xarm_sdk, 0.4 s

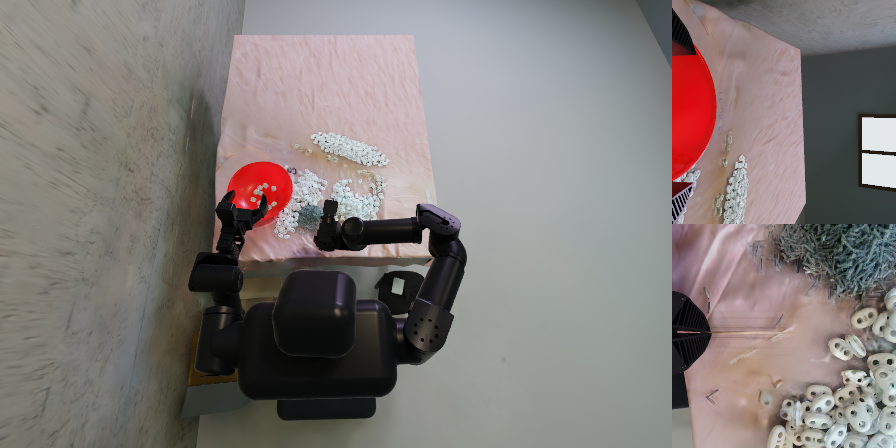R 330 -23 28, 2 0 -100, -14 -99 0, 0. L 475 236 234, 95 -14 -27, -15 -99 -1, 94. Camera 19 -28 1158, 34 -2 -94, -2 -100 2
right.set_servo_cartesian([329.9, -22.9, 28.1, -179.9, -1.3, -8.1])
right.set_gripper_position(1)
left.set_servo_cartesian([475.1, 235.6, 233.9, -178.9, -74.1, -9.6])
left.set_gripper_position(850)

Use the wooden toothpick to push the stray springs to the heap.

right.set_servo_cartesian([315.5, 2.0, 28.2, -180.0, -0.6, -25.3])
right.set_gripper_position(0)
